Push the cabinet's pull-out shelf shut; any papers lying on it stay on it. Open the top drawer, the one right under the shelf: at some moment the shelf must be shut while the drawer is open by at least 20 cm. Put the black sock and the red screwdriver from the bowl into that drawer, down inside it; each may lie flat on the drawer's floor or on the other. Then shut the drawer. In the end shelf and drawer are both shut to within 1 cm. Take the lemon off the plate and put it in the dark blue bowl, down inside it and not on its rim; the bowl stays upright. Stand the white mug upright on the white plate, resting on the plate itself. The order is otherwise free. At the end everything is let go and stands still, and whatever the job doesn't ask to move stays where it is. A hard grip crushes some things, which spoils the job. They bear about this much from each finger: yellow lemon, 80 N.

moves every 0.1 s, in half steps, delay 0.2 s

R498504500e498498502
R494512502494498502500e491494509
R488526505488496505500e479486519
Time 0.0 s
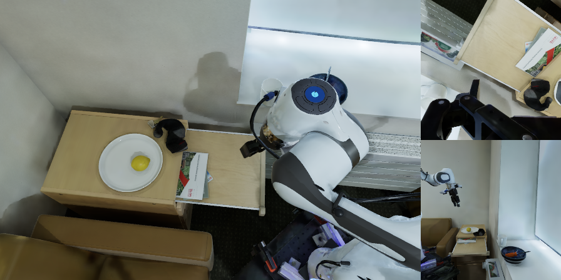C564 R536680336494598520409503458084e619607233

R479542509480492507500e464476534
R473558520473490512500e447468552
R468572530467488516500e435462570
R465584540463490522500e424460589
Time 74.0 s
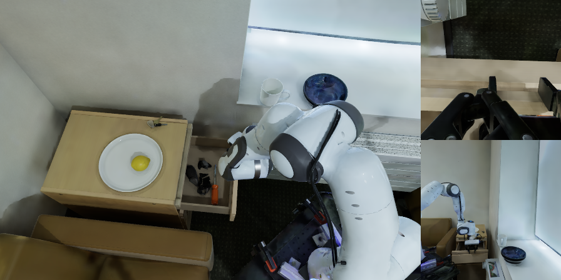C564 R532802368494600502490501400050e557639322

R414498510498502506500
R395498513499502508500
R406498510498502506500
R399496513498502506500
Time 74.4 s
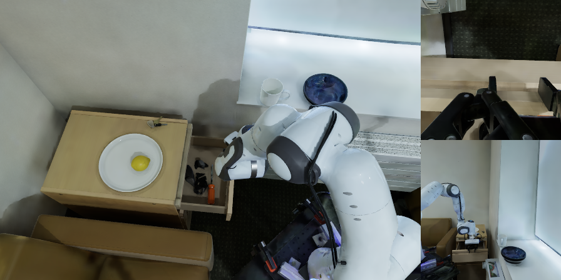C564 R525802368492600502490501400050e555640321

R395496513498502506500
R389496513496502506500
R409496512496502506500
R403496514498502506500
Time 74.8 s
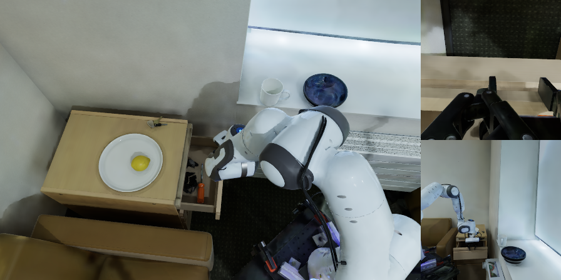C564 R511802370489599502491501400050e550643319

R401496515498504506500
R391496515498504506500
R407496514498502506500
R401496515498502506500
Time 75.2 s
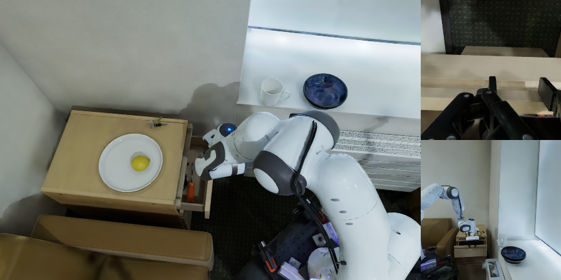C564 R501802370487599502490500400050e547645317

R401496517498502506500
R409496516498502504500
R413496516498502504500
R419496515
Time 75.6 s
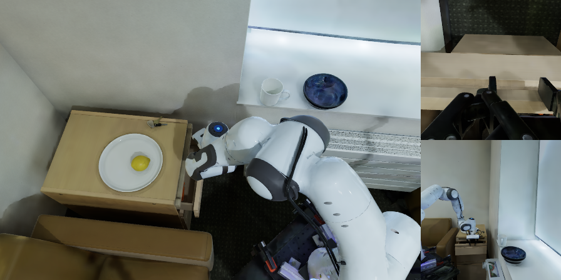C564 R490801371485599502490500400050e543648315

R437496512
R447496512
R453496511
R457496511
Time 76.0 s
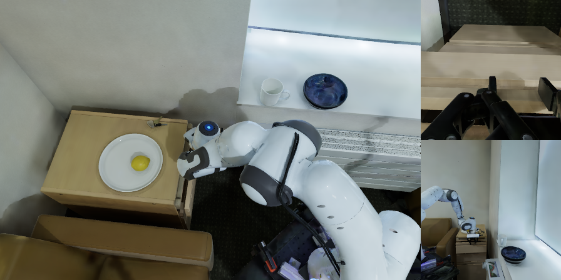C564 R482801372484599502490500400050e540651314

R459496511
R463496510
R465496510
R465496510
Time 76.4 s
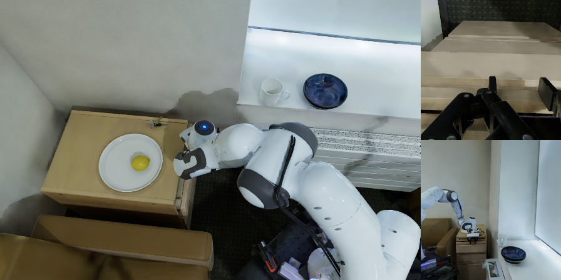C564 R479801373483599501490500400050e538653313

R465496510
R463496510
R469496510
R475496510
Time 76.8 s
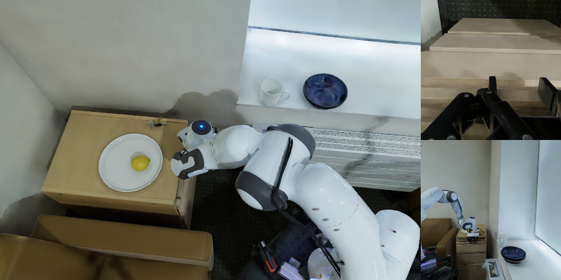C564 R476801373483599501490499400050e537654312

R481496509
R483496509
R482496507
R482496507
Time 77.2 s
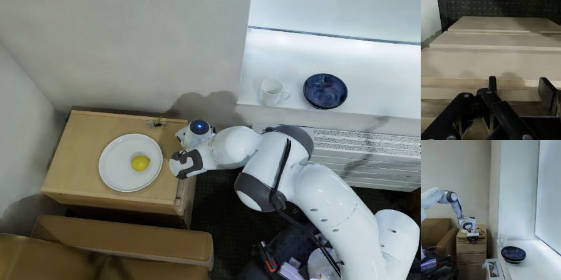C564 R475801373484599501490499400050e537655312

R482496507
R482496507
R482496505
R482496505
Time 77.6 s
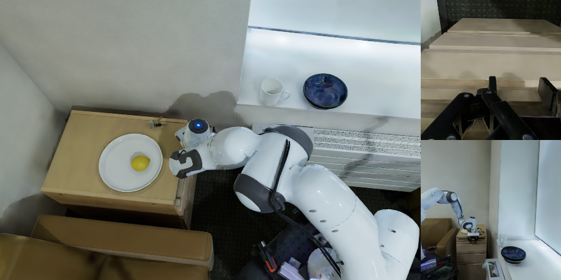C564 R475801373485599500490499400050e537655312

R482496505
R504482502
R526468500
R526422494502502498535
R527378486499502492535
R520342473499500486532
R513322459497500484524
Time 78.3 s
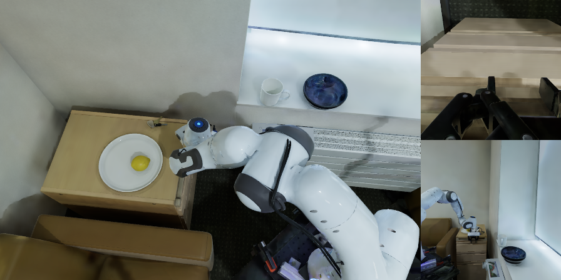C564 R476797376485599502490501401060e537651309

R513364455495500488516
R509376449495496486507
R507384451497490484500
R479388451499480486500
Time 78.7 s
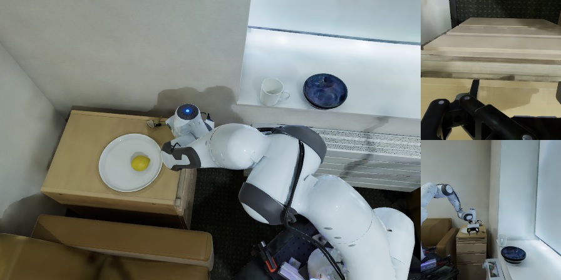C564 R470772373491600503491502400084e538638300

R446388447501474490500
R431414452502470494500
R429442463504470496500
R434464472504470498500
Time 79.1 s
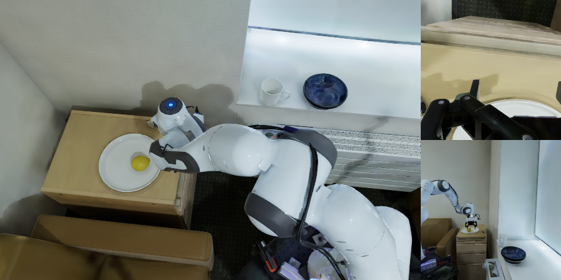C564 R461757367494600504503504400084e539633295

R457484483502476498500
R451496487502474500500
R443504488502470500500
R437506486502468500500
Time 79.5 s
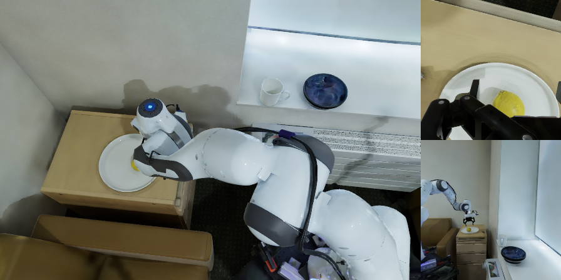C564 R450751363492599506513507401084e537633292

R441508486502470500500
R449508489502474500500
R461508493500478500500
R472506496500480500500
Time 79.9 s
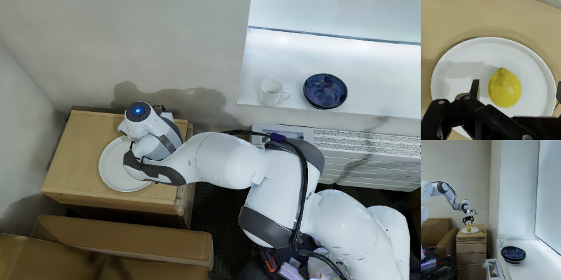C564 R440751361489599508525510404084e535637292

R478506497500482498500
R484506497498484498500
R488506497498486498500
R490506497498486498500
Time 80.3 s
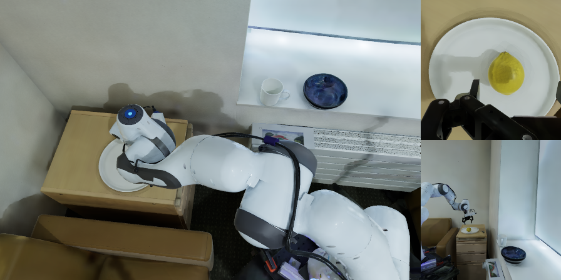C564 R434751360488599508531512406084e533640292

R492506497498486498500
R492506497498486498500
R498508498498488498500
R504508500498490498500
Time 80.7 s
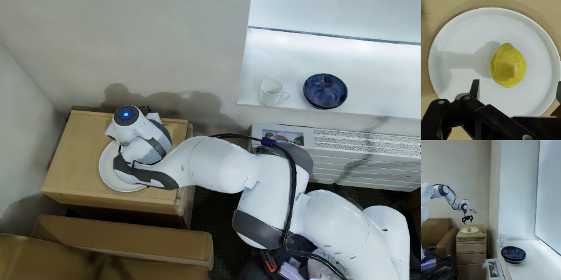C564 R431750360487599509534513407084e532642292

R508508501498492496500
R510508501498492496500
R512506501498492496500
R512506499496494496500
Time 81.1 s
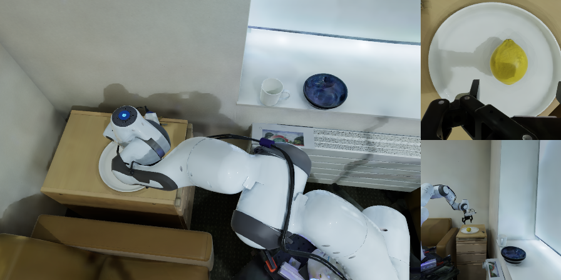C564 R430751359487599509535513407084e531642293

R510506501496494498500
R508504501
R504502500
hold
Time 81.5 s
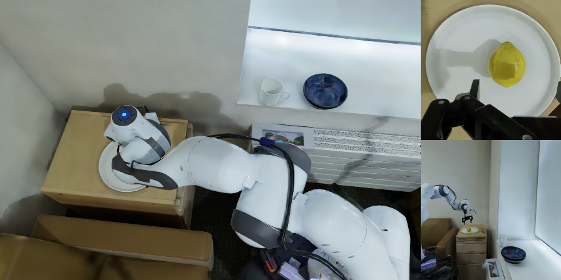C564 R431751360488599507538512408084e532643293

R500498496
R500498496
hold
hold
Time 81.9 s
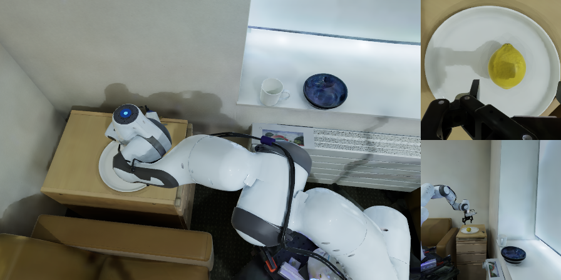C564 R432752360488599507538511408084e532643294

hold
R494522500502498502500
R490548503
R484576507504496504500
R477590512504494506500
R473590516504494506500
R475564516504496506500
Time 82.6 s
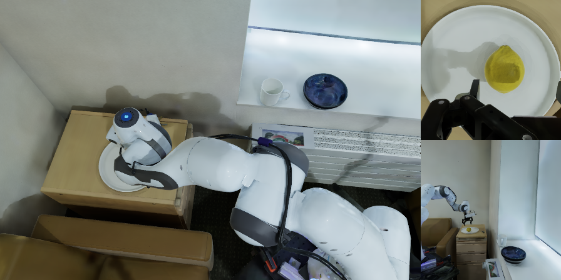C564 R431760359488599507541511409084e530647294

R475552516502498506500
R475540514502500506500
R477536512502500506500
R479536511502500506500
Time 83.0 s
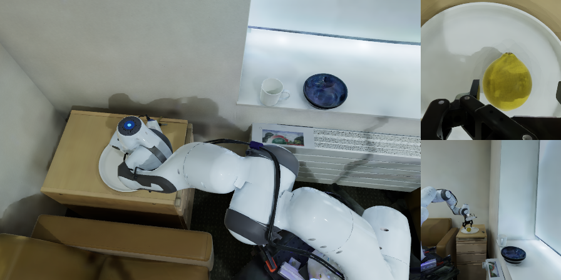C564 R430768360488599507542512410084e528653296

R481528509502500506500
R483524509500502506500
R482522507500502506500
R482524507500502506500
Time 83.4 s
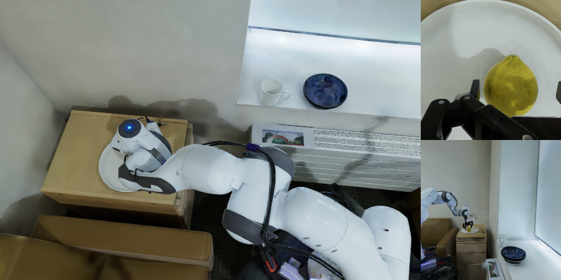C564 R430772361488599508542512410084e527656296

R482526507500502506500
R482528507500502506500
R482522507500502506500
R484516505500502506500
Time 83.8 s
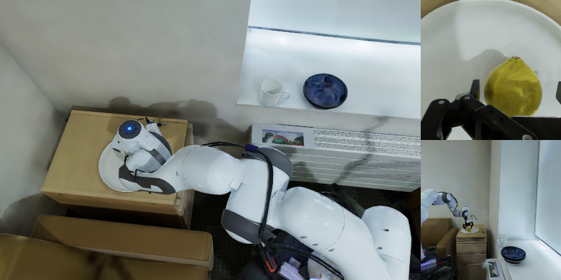C564 R429774361488599508542512410084e527658297

R484510505500502506500
R486506505500502506500
R486506503500502506500
R488506503500502506460
